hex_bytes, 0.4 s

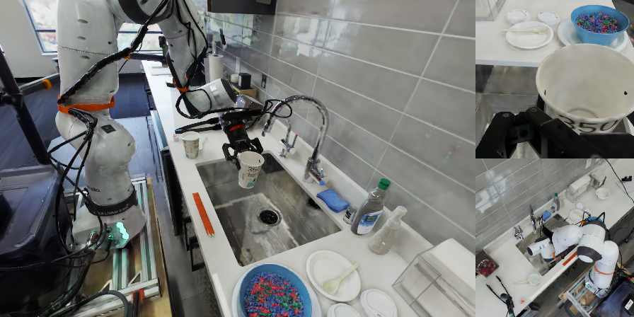R 68 480 661, 37 48 -80, -91 -1 -42, 78. Camera 657, 3 56 83, 100 -5 0

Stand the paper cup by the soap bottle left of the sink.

68877E59192C7F376B1E0
